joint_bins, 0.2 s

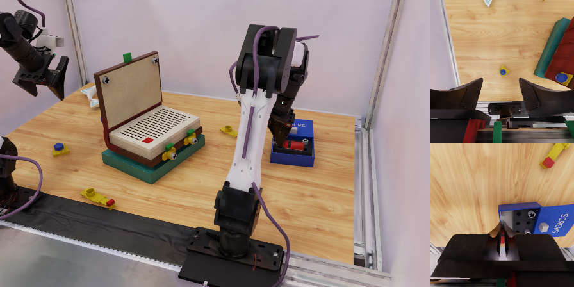R joints -6 114 91 -68 -17 -99, 376 -330 76, 0 29 -96, 100 4 2, 5. L joints 7 62 60 -52 4 6, 257 327 186, 58 -1 -82, -1 -100 0, 89. Camera -556 -440 623, 81 26 -52, 30 -95 0

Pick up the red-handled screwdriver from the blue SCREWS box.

139 106 101 147 132 167 0 128 128 128 128 128 128 255
